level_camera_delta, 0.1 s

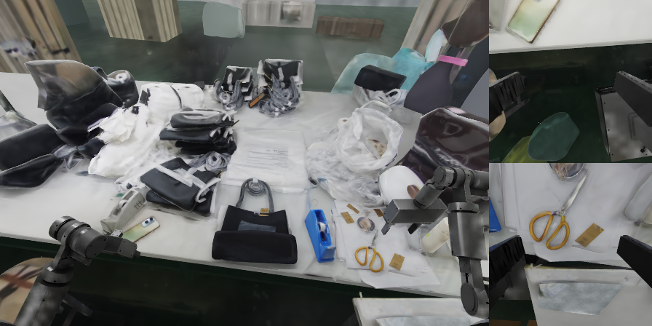R 586 790 476, 0 100 0, 100 0 3, 96. L -424 791 390, 6 96 27, 98 0 -19, 96. Base. Camera 966, 0 68 73, 100 0 0

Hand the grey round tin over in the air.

R500500500500500500500 L500500500500500500500 B510501500
